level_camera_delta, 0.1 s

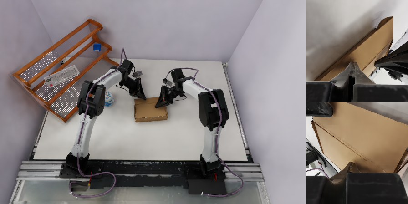R 65 907 532, -71 70 0, 70 71 6, 0. L -8 919 590, 73 68 -7, 68 -73 5, 0. Camera 969, 4 85 52, 100 -5 0

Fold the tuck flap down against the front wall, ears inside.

R502507497498500497500 L499499501501500500500
